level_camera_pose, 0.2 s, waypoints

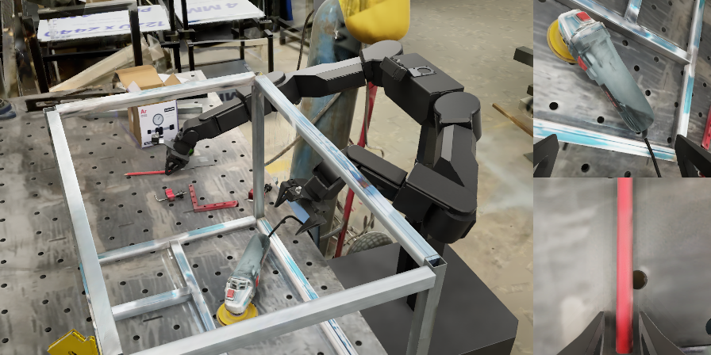R -332 1162 1745, -52 85 -7, -12 1 99, 26. L 56 958 1223, -62 78 -6, -56 -39 73, 89. Camera 1175, 0 56 83, 100 0 0
R417790686448585493488501599026 L514739556438578494444461573089

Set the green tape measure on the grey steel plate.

R418785686448585493488501599031 L514739556438578494444461573090
